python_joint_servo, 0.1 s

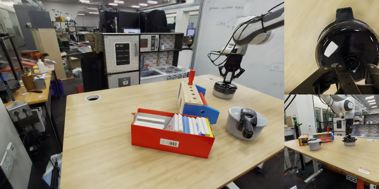R joints -32 32 17 -86 -8 116 -139, 661 -215 99, -2 2 -100, -83 -56 1, 30. Camera 249 639 392, 77 -46 -45, -51 -86 2
arm.servo_j([-0.553, 0.559, 0.294, -1.509, -0.146, 2.030, -2.425])
arm.gripper.move(0.030)

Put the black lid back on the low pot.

arm.servo_j([-0.550, 0.562, 0.287, -1.530, -0.163, 2.077, -2.417])
arm.gripper.move(0.000)
